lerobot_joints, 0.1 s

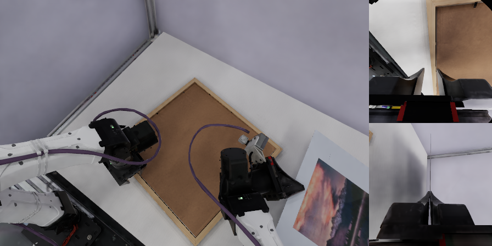R joints 41 112 72 -6 75 -33, 406 -168 157, 78 -60 -20, 3 -27 96, 1. L joints -21 82 49 -60 -10 -95, 200 228 50, 1 18 -98, 96 -26 -3, 39. Camera 137 -6 756, 37 26 -89, 57 -82 0
{"right_j1.pos": 41.2, "right_j2.pos": 112.0, "right_j3.pos": 72.0, "right_j4.pos": -6.3, "right_j5.pos": 75.3, "right_j6.pos": -33.0, "right_grip.pos": 1, "left_j1.pos": -20.5, "left_j2.pos": 82.1, "left_j3.pos": 49.4, "left_j4.pos": -60.0, "left_j5.pos": -10.1, "left_j6.pos": -95.3, "left_grip.pos": 45}

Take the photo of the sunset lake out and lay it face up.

{"right_j1.pos": 42.0, "right_j2.pos": 115.1, "right_j3.pos": 74.4, "right_j4.pos": -14.1, "right_j5.pos": 79.5, "right_j6.pos": -25.8, "right_grip.pos": 0, "left_j1.pos": -20.8, "left_j2.pos": 80.2, "left_j3.pos": 49.3, "left_j4.pos": -58.9, "left_j5.pos": -11.8, "left_j6.pos": -98.7, "left_grip.pos": 46}
